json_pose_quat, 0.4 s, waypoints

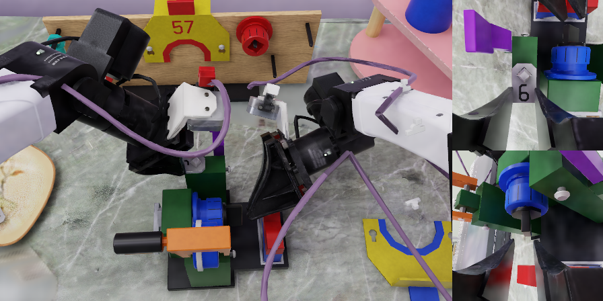R 262 -44 110, -35 90 -26, 67 5 -74, 24. L 313 63 160, 4 -67 -74, -100 -6 0, 27. Camera 5 -10 706, 51 1 -86, 1 -100 -1
{"right": {"position": [0.262, -0.044, 0.110], "rotation": [0.602, -0.682, -0.404, -0.101], "gripper": 0.024}, "left": {"position": [0.313, 0.063, 0.160], "rotation": [0.246, 0.679, -0.640, 0.261], "gripper": 0.027}}

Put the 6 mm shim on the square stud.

{"right": {"rotation": [0.601, -0.683, -0.403, -0.103]}, "left": {"position": [0.313, 0.062, 0.159], "rotation": [0.250, 0.676, -0.641, 0.264], "gripper": 0.056}}
